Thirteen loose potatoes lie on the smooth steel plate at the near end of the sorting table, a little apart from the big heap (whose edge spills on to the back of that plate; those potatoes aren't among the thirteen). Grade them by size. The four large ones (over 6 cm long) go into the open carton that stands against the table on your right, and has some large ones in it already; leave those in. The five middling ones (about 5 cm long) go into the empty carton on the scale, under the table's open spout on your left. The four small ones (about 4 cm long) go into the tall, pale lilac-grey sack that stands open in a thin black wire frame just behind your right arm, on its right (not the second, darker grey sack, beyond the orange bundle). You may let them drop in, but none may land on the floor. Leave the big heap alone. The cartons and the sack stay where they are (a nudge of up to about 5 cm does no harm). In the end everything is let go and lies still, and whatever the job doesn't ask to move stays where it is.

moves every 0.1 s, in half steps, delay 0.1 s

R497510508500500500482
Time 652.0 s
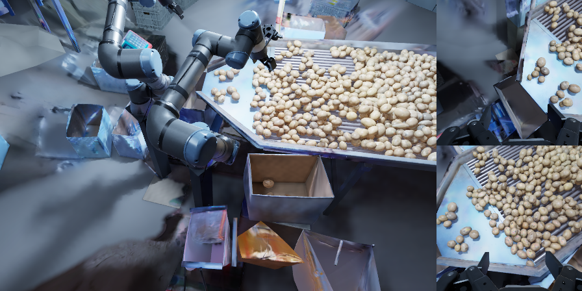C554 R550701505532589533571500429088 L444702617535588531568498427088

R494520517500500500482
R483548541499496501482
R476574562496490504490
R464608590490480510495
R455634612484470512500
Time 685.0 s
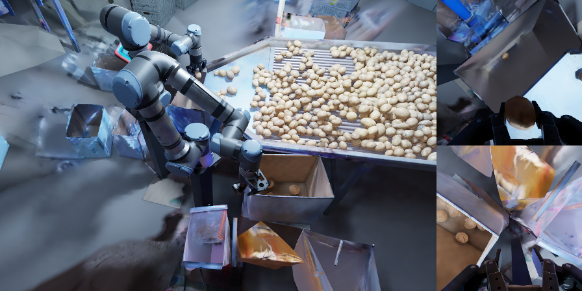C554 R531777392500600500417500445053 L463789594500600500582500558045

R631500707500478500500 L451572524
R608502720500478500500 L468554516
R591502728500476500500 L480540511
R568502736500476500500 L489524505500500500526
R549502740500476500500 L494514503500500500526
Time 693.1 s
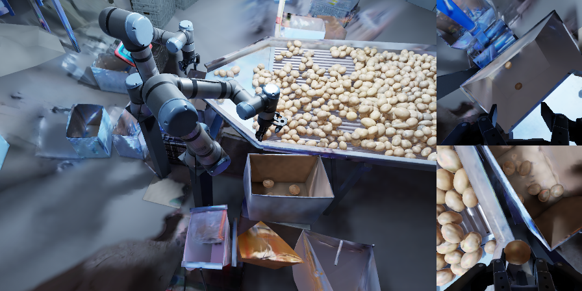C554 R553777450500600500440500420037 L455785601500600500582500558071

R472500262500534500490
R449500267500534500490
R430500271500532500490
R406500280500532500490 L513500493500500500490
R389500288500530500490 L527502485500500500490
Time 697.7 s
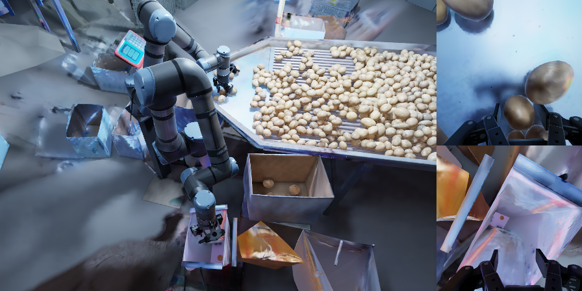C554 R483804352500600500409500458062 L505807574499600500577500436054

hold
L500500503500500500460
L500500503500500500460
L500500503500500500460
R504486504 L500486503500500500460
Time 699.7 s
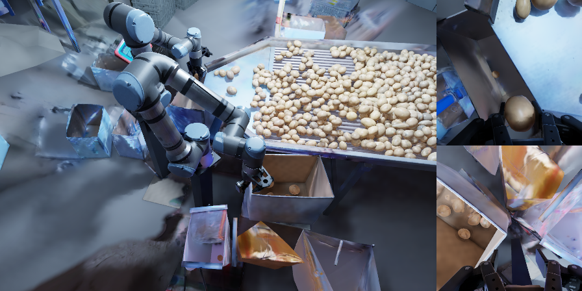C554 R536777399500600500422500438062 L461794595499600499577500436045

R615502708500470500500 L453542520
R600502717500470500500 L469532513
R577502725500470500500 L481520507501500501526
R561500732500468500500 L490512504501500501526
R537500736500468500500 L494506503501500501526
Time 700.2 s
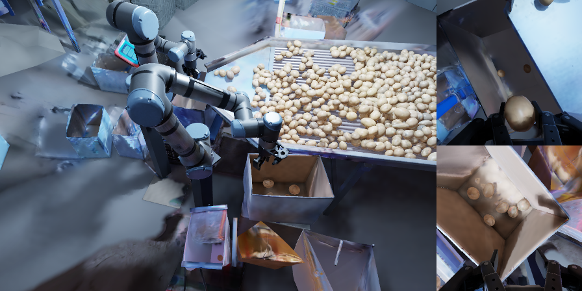C554 R552777431500600500433500426062 L456799597499600500577501436046

R518500740500468500500 L497502500500500500526
R493500739500468500500 L499488501500500500523
R476500738500468500500 L497476503501500499505
R458500737500468500500 L496448507
R444502733500468500500 L495426513
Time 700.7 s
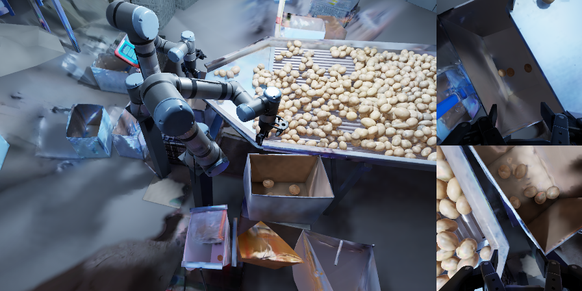C554 R552777464500600500445500417062 L456797598499600500577501436071

R436502732500470500500 L494422517
R434500732500470500500 L492426518
R431500732500472500500 L492442518
R431500732500472500500 L494458517
R431500732500472500500 L495474513
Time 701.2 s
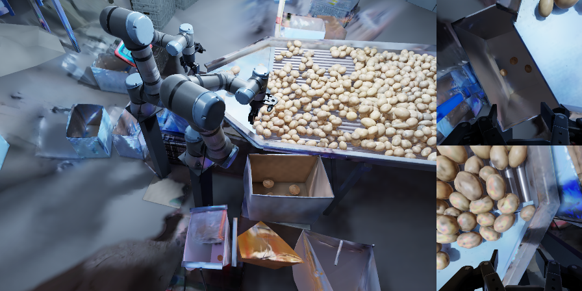C554 R542777502500600500460500409062 L454787600499600500577501436071

R431500732500474500500 L498484507
R431500732500474500500 L498490504
R429500733500476500500 L500494503
R429506733500478500500 L501496501
R429510733500478500500
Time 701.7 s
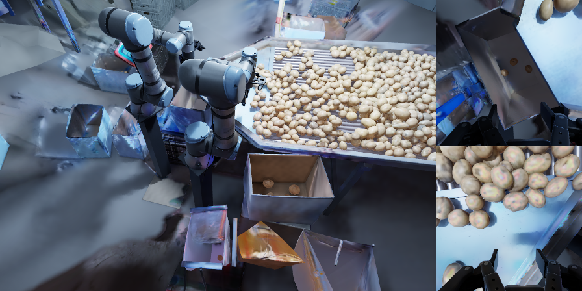C554 R533777537500600499472499404062 L454786601499600500577501436071

R432524722500480500500
R436534711500482500500
R443546681500488500500
R452552656500492500500
R463552621
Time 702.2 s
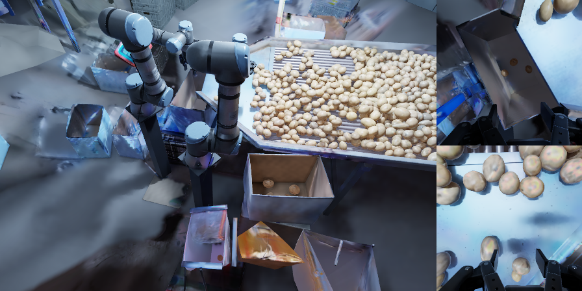C554 R525782564500600499479499402062 L454785601499600500577501436071

R471550591
R479540565
R486530544
R489520527
R494512517
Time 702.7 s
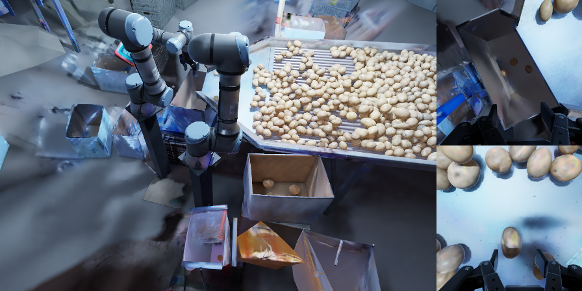C554 R521788576500600499480499402062 L454785601499600501577501436071

R496506510
R497502506
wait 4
R497512500
R497522500
R499538499
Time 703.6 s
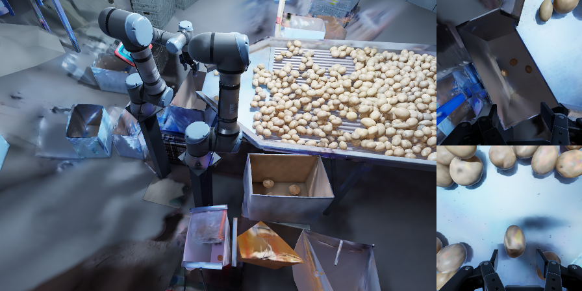C554 R521789577500600500480500402062 L454785601499600500577501436071

R497554497
R499562496
R499568496
R499570496
R500570497
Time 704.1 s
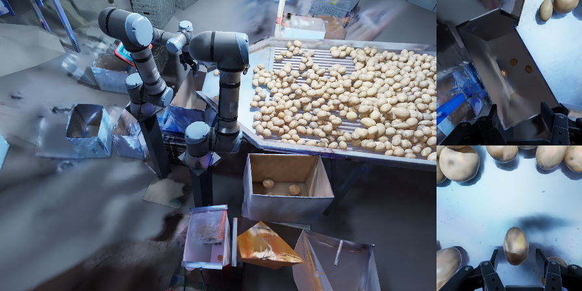C554 R520797577500600500480500402062 L454785601499600500577501436071

R500566497
R500562497
R500548497
R500538497
R502522496500500500460
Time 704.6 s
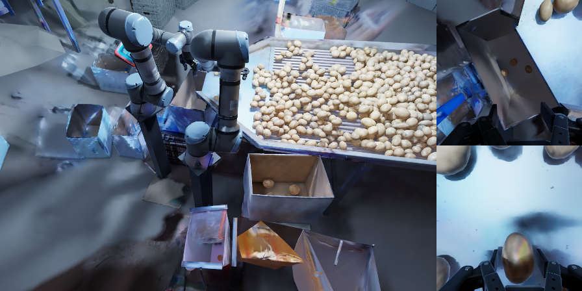C554 R520806577500600500480500402062 L454785601499600500577501436071

R502510496500500500460
R502504496500500500460
R502502496
R502500496500500500460
R502500496500500500460
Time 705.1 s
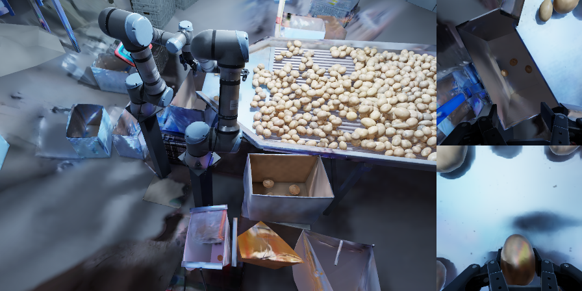C554 R520807577500600500480500402049 L454785601499600500577501436071

R502500496500500500460
R502500496
R502500496
R500500497
R500486497
R502472496
R502428493
R503388492
R518354466
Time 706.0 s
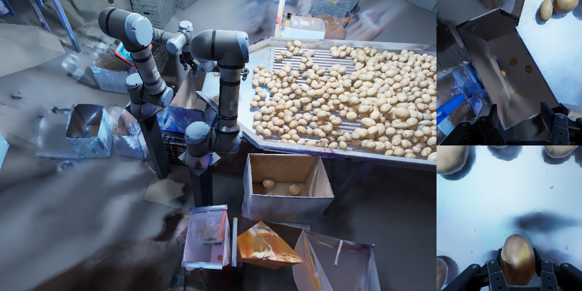C554 R520802577500600500480500402049 L454785601499600500577501436071

R530332441
R553348394
R570372356500498500490
R585414322
R595450299
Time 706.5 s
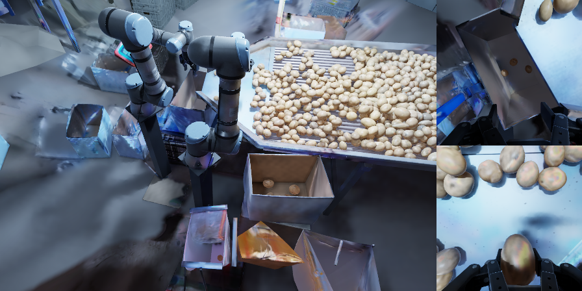C554 R527780564500600500481500402049 L454785601499600500577501436071

R600474286
R601488282500498500490
R601496279
R602498276500496500490
R602500276 L509500492
